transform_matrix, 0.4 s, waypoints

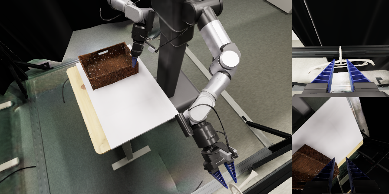R 301 108 279, 27 27 -92, 56 74 38, 37. L 256 862 347, 0 97 -26, 100 0 0, 40. Camera 567 785 1052, -24 -48 -84, -89 45 0
right matrix: -0.784 0.559 0.269 0.301 0.618 0.737 0.271 0.108 -0.047 0.379 -0.924 0.279; gripper: 0.037
left matrix: 0.001 1.000 -0.005 0.256 0.261 0.004 0.965 0.862 0.965 -0.002 -0.261 0.347; gripper: 0.040

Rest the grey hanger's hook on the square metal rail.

right matrix: -0.778 0.568 0.266 0.301 0.626 0.732 0.268 0.108 -0.043 0.375 -0.926 0.280; gripper: 0.038
left matrix: -0.008 1.000 -0.002 0.257 0.264 0.004 0.965 0.812 0.965 0.008 -0.264 0.360
